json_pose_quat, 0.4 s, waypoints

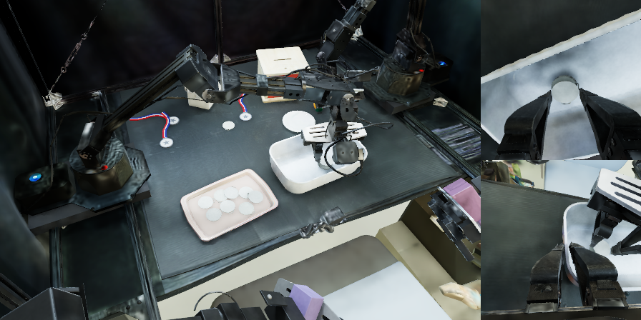R -144 -167 72, -86 8 -51, -3 98 20, 5. L -172 -81 31, 0 -1 -100, 31 95 -1, 36. Camera -635 377 680, 62 -28 -73, -41 -91 0
{"right": {"position": [-0.144, -0.167, 0.072], "rotation": [0.487, 0.062, -0.867, -0.082], "gripper": 0.005}, "left": {"position": [-0.172, -0.081, 0.031], "rotation": [0.001, 0.158, 0.987, -0.005], "gripper": 0.036}}

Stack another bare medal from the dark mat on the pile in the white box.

{"right": {"rotation": [0.488, 0.061, -0.867, -0.082], "gripper": 0.001}, "left": {"position": [-0.172, -0.080, 0.024], "rotation": [0.001, 0.158, 0.987, -0.002], "gripper": 0.047}}
